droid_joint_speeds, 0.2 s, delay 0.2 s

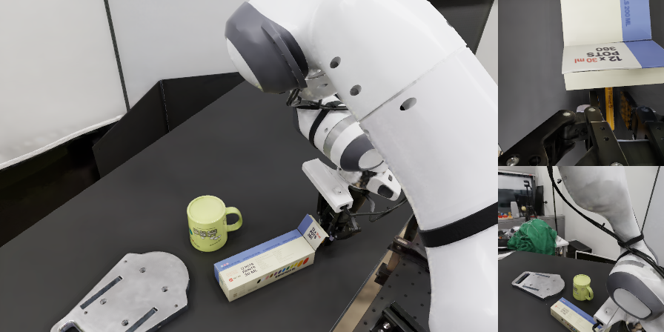R joints -9 56 -33 -122 83 133 10, 333 -305 23, 16 29 -94, 87 -49 0, 27. Camera 58 344 851, 45 -59 -67, -80 -60 0

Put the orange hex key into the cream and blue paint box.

[-0.38, 0.12, 0.05, 0.29, -0.20, -0.42, -0.03, 0.69]
